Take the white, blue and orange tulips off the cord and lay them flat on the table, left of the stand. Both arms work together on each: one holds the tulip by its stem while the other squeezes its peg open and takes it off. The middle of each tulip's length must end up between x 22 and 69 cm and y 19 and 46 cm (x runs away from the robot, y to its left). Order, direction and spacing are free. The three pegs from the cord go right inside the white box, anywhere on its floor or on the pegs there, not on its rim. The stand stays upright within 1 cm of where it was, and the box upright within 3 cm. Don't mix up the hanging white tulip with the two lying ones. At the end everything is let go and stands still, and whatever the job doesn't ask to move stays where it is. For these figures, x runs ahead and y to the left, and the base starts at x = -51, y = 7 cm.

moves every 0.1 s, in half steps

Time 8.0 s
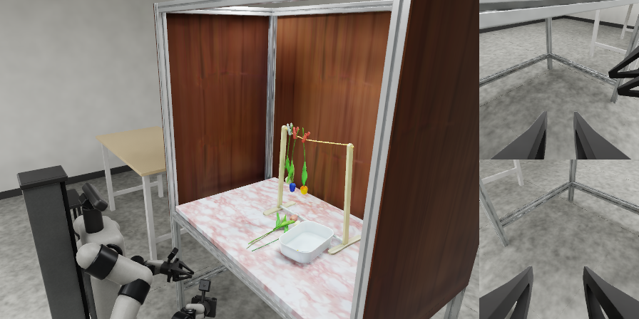C520 R468768555519538590598500479044e404732443 L447758582597514481481500402023e314736572

R500456500e500456500 L499456502e501456498
R499456502e499454502 L500456500e501454498
R497456500e497454500 L500456500e501454498
R500456500e497456500 L499456502e500454500
R500456500e498456499 L499456502e500456500
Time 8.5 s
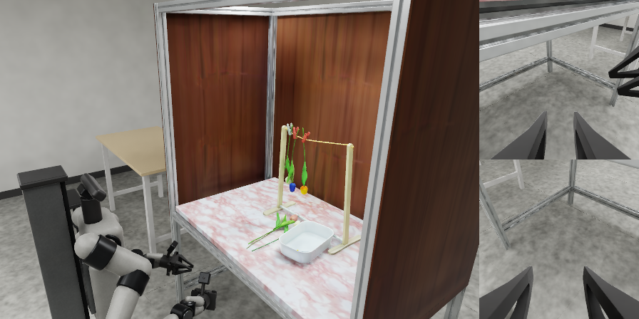C520 R468759555519538590598500479044e404724443 L447749582597514481481500402023e314727572

R498458499e498456499 L499458502e500456500
R497456500e498456499 L499456502e500456500
R497456500e497456500 L500456503e500456500
R497456500e497456500 L500456500e501456498
R497456500e499456502 L499456502e500454500
